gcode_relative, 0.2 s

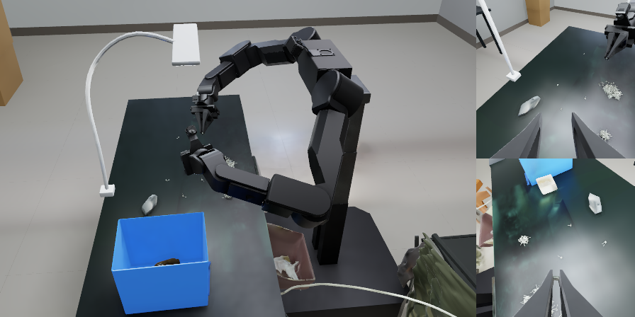R 412 -93 181, 18 79 -59, 92 -35 -19, 7. L 465 215 270, 39 -83 -41, -90 -44 5, 32. Camera 432 1384 1056, -9 -82 -56, -99 11 0

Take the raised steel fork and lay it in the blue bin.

T1 G91 G1 X1.5 Y10.0 Z10.0 A3.8 B-2.2 C2.1 S4.4
T2 G91 G1 X-5.4 Y-19.2 Z-0.1 A-2.1 B-1.3 C-3.2 S33.2
